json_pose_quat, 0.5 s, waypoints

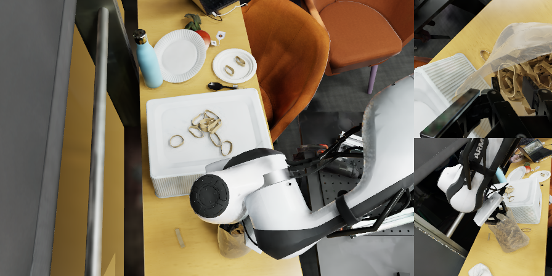R 566 134 194, -27 -21 -94, 46 83 -32, 34. Camera 656 355 1009, 2 -45 -89, -100 -4 0
{"arm": {"position": [0.566, 0.134, 0.194], "rotation": [0.103, -0.256, -0.951, 0.139], "gripper": 0.034}}

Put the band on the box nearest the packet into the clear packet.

{"arm": {"position": [0.586, 0.127, 0.277], "rotation": [0.096, -0.295, -0.942, 0.127]}}
